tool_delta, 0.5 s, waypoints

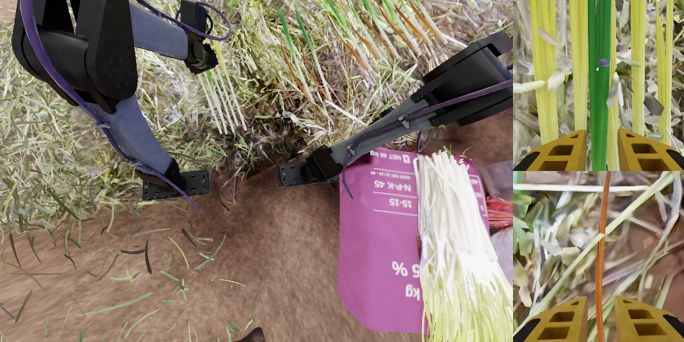R 535 607 285, 51 82 27, 46 0 -89, 15. L -162 532 508, -5 80 60, 93 -17 32, 18. Camera 655, 5 98 19, 100 -5 0

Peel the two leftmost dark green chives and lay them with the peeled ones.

R491503494500497499501 L497501498498501500501
